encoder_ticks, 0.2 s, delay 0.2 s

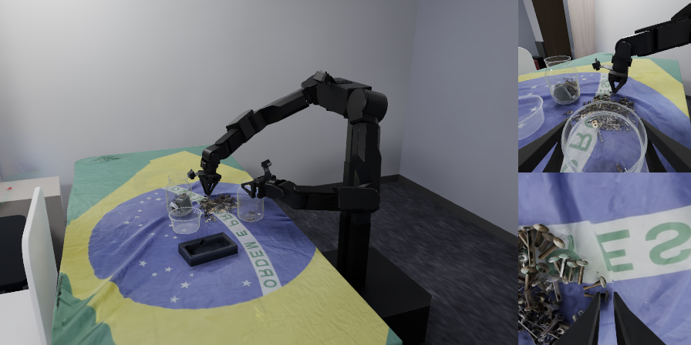R joints -60 21 79 -61 -71 -23 67, 562 -143 21, 13 4 -99, 29 -96 0, 14. L joints 16 -25 -9 86 37 -53 -18, 456 126 150, 50 -86 -8, -87 -50 1, 73. Camera 985 1688 796, -32 -88 -34, -94 34 0
1364,2288,2942,1353,1236,1787,2814,14,2226,1768,1943,3026,2472,1450,1840,73

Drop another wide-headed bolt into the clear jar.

1364,2288,2942,1353,1236,1786,2814,0,2226,1768,1943,3026,2472,1450,1840,66
